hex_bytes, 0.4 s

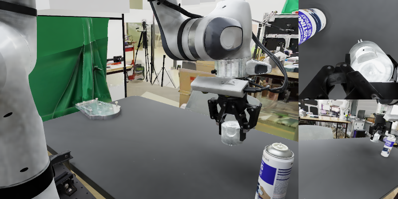R 232 291 571, 10 99 -3, -65 9 75, 58. Camera 436, 0 31 95, 100 0 0

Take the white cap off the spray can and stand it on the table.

7A3902AA17A884A801CCD
